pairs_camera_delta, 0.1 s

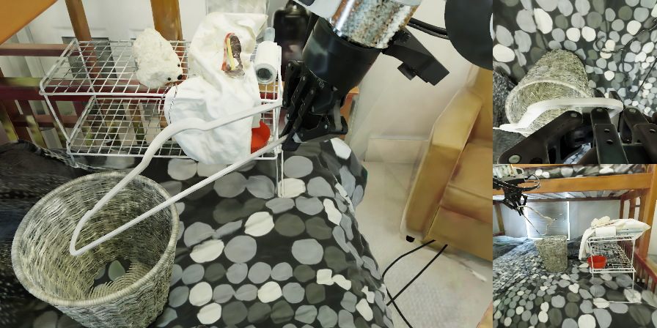R 58 -32 533, -33 66 68, 29 75 -60, 10. Camera 807, 0 -77 -64

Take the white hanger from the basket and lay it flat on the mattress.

position x=+41 y=+5 z=+31 rotation rx=-7.6 ry=-14.2 rz=-0.7 grip=-10
